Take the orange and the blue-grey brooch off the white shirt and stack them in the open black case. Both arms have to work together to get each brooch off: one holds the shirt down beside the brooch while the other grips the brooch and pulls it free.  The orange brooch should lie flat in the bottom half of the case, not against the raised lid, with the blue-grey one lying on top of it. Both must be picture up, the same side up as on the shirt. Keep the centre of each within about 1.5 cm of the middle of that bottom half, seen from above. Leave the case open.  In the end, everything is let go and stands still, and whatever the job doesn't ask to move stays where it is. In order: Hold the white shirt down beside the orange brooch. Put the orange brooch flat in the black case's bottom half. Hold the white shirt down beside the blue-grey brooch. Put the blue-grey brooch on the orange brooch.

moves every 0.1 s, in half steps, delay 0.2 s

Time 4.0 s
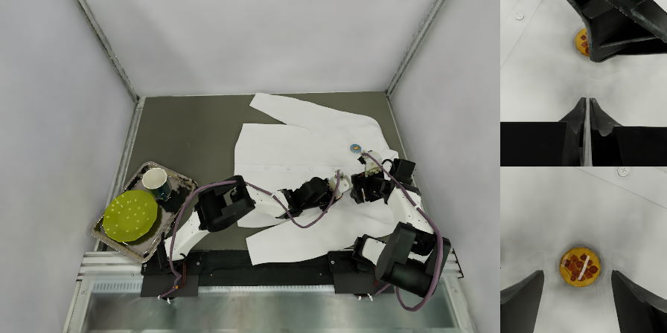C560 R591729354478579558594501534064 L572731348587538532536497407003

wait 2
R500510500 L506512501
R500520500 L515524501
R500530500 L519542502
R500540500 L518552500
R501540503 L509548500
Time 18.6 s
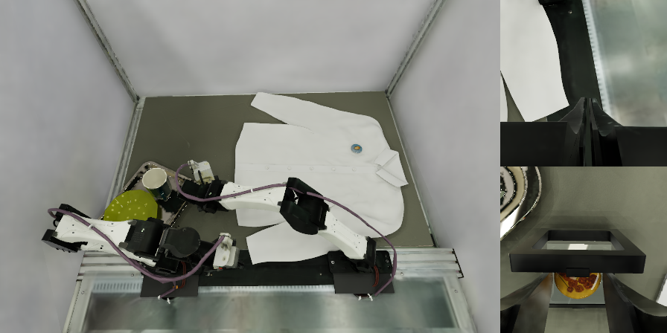C560 R456733351480579558594499534047 L488693284589544486485497401003

R516442477499500497513
R528442456498500495507
R549446444498500495507
R562440437
R592448460503494499500 L511504514500496500500
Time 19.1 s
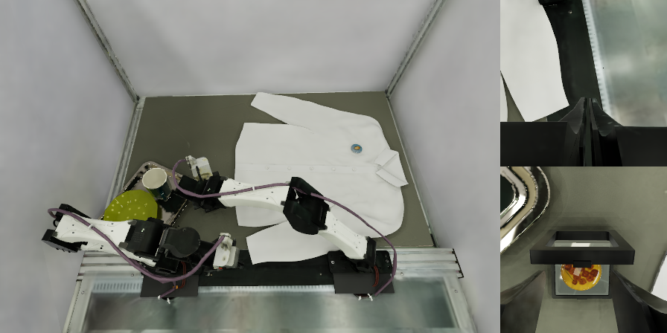C560 R456727350480579558595499532061 L488693284589544486485497401003

R613458497504494500500 L524506529500494500500
R636472537504492502500 L547514563502486496500
R638476564505490504500 L569514582501486494500
R642480578504488506500 L588514598502484487500
R639482576505484507500 L602506602502486483500
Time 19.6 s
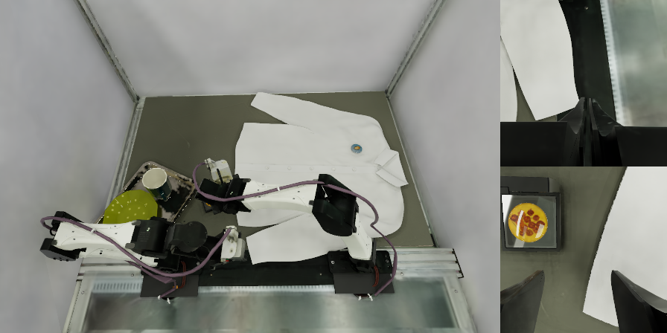C560 R477722346483581557594497533063 L492697292588547494495497400003

R632484568505478507500 L610500604504488478500
R627488564505474507500 L614490608506488474500
R627490564505474504500 L618484615508486470500
R630494563505472504500 L621472618509484467500
R631494561505470503500 L628458626512482466500
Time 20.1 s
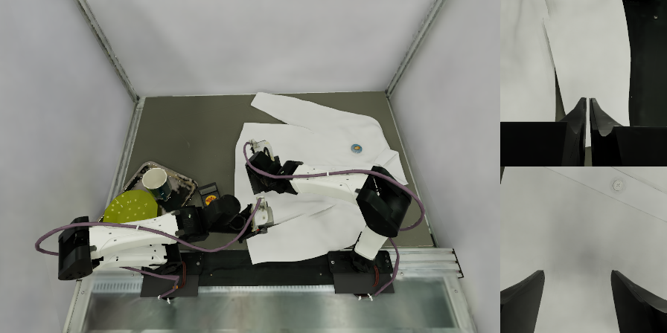C560 R509721362481580557594499533063 L507709314586551509513496401003

R631498559504470502500 L634442631516480463500
R630498558504468502500 L635438639516476463500
R628500557504466502500 L630446640515474465500
R627502555504464500500 L623458646513470469500
R625502554506464501500 L619464649511468472500
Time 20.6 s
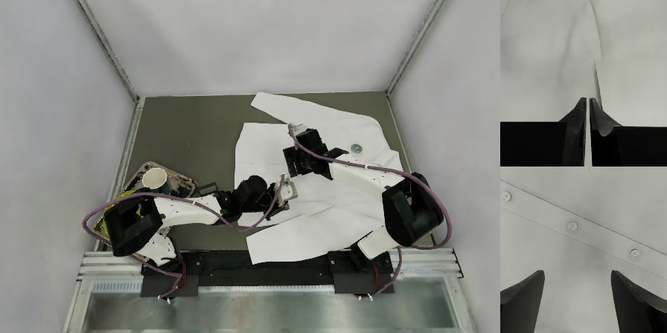C560 R540720377479580556594500535063 L527716336586546521525497403003

R622504555505464503500 L617466650510466474500
R620504560504464502500 L615468649510466476500
R619508566504464502500 L615474644510468476500
R618510564504464502500 L612482641508468479500
R609522555501466503500 L614494633507472481500
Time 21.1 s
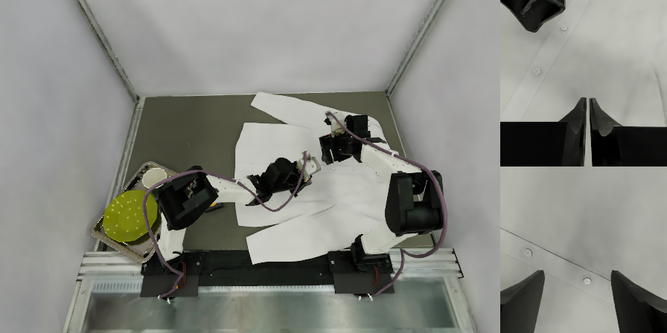C560 R571721390476580556592500539063 L548720362585538537541498409003

R598532550500468504500 L614502626505476485500
R573538537500472504500 L608512608503484488500
R553538528500474504500 L600522593501488494500
R527528518500478504500 L579522571497492496500
R513518515502480505500 L567518559496494498500
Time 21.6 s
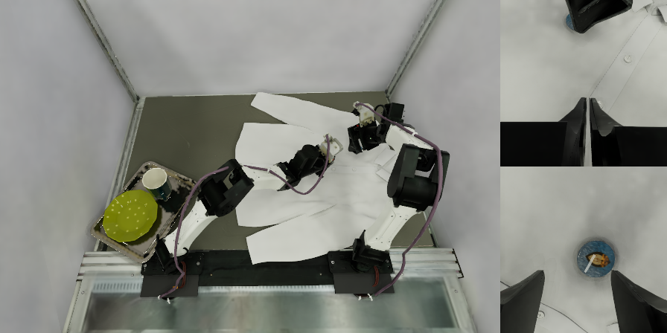C560 R598726402473580554589499545063 L572726384582529549552498414003

R496510509501482507500 L544508543496494500500
R486506502501484507500 L530496534
R483504498501488507500 L513488524
R482502496501490507500 L505482518
R482504496501490507500 L501476516
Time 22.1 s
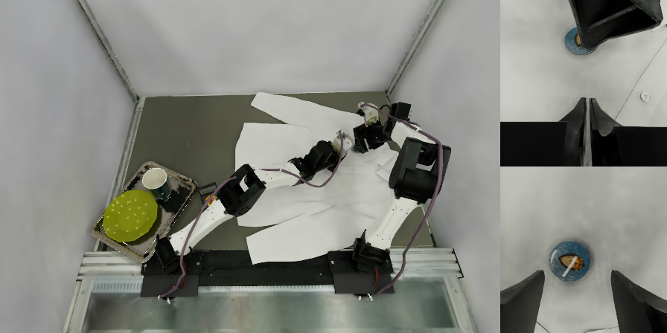C560 R603728405471580553587499550063 L584733392581530550553498415003

R482504496501490507500 L501474516500496496500
R485504495499492506500 L501472516501496494500
R489506495497494505500 L501470516501496494500
R494506495 L502474514501496494500
R497506496 L502480510
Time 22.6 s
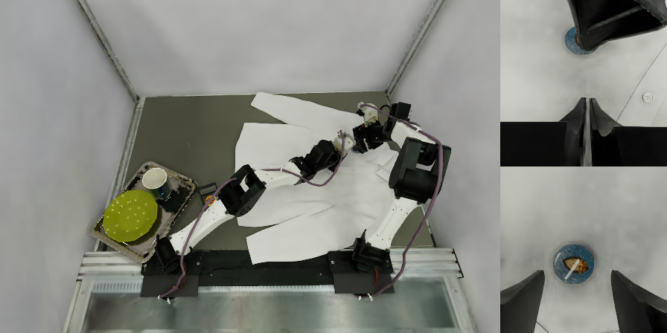C560 R601728405468579553585500552063 L584733393581532550553498415003

L500490504
R502496501 L501500498
R503496504 L499504497
R503496504 L502504496
R503496504 L499504497
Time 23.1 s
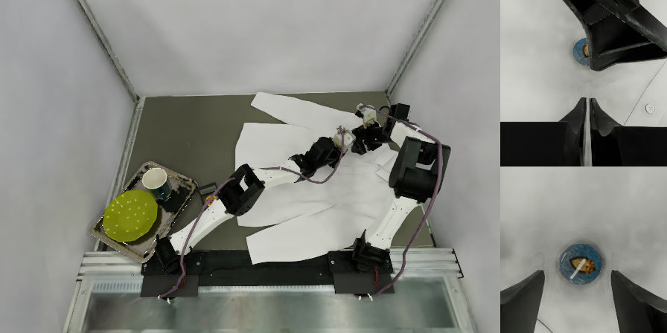C560 R600729404466579551584502554063 L584730395581529551554496416003

R503496504 L499504497
L501502498
L499504497
L501502498
L501502498
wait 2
R498510499 L505512503
R497520501 L511522505
R495530502 L514536507
R493540501 L514544507
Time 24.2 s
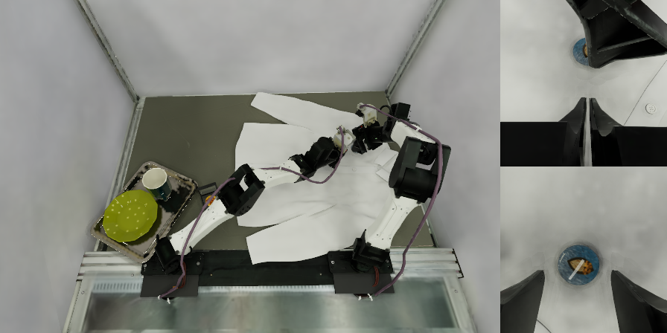C560 R600729405466579551584502554063 L584731395581529551555496416003

R489544499 L509548504
R489544495 L505544503
R492536494 L502544501
R491526496 L498552499
R491520496 L496552498497500505500
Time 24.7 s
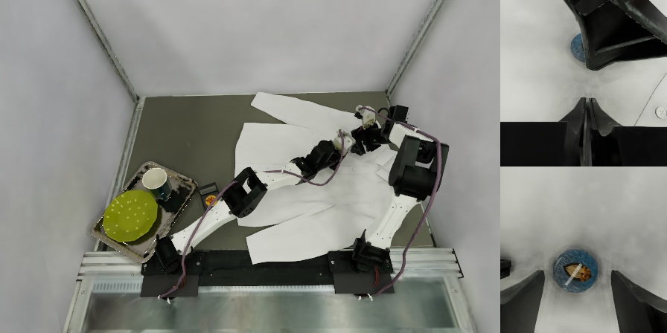C560 R601733406466578552584501554063 L586736396581527552554496416003

R492518494 L493552497496500509500
R491518491 L494552495495500511500
R491520491 L492552494495500511500
R491518491 L492552494495500511500
R493512497 L491552496494500513500
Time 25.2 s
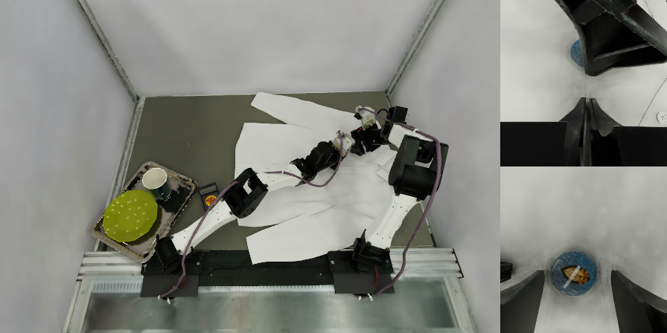C560 R601734406466578552584501554063 L587736397582524552554496416003

R494506499 L491552496494500513500
R495506497 L489550495492500512500
R495504496 L488550492492500512500
R498504495 L488550492492500512500
R498504495 L488550492492500512500
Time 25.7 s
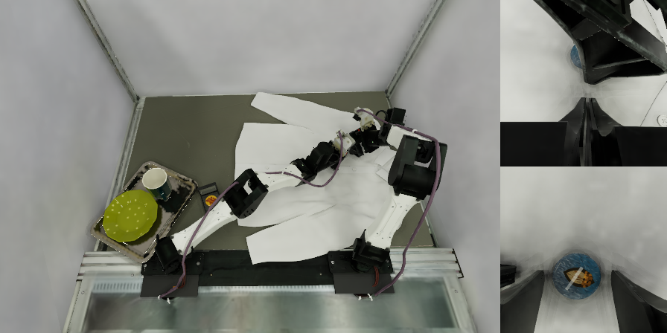C560 R600735406467578553585500553063 L588736397582523552554496416003

R498504495 L488548492492500512500
R498504495 L488548492492500512500
R498504495 L488548492492500512500
R498504495 L488548492492500512500
R498504495 L488548492492500512500
R498504495 L488548492492500512500
R498504495 L488548492492500512500
R498504495 L488548492492500512500
R498504495 L488548492492500512500
R498504495 L488548492492500512500
R498504495 L488548492492500512500
R498504495 L488546492492500512500
R498502495 L488548492492500512500
R498502495 L488548492492500512500
R498504495499500502463 L488548492492500512500
R498502495499500502463 L488548492492500512500
R498504495497500501473 L488548492492500512500
R500504496498500499485 L488548492492500512500
R500504496498500499485 L488548492492500512500
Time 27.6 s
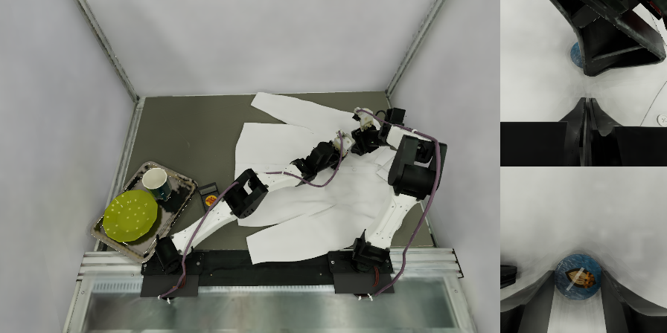C560 R600735406466578553585500553042 L588736397582523552554496416003

R500502496498500499485 L488548492492500512500
R500490496 L488548492492500512500
R500476496 L488548492492500512500
R500468496 L488548492492500512500
R501460498 L488548492492500512500
R501456498 L488548492492500512500
R501452498 L488548492492500512500
R502450501 L488548492492500512500
R503448504 L488548492492500512500
R507444517511500496490 L486528491492500512500
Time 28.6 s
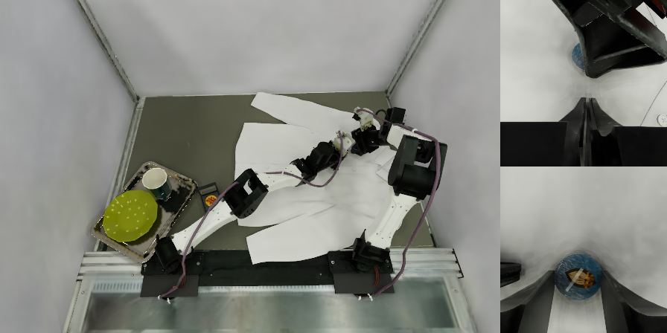C560 R599735404465580550585503553042 L588736397582523552554496416003

R510438525513500495490 L483508489492500512500
R511434528516500494490 L478464485492500512500
R512432530516500494490 L475420483492500512500
R512426535519500493490 L460394467494504513500
R513422537521500493490 L454370458497506507500
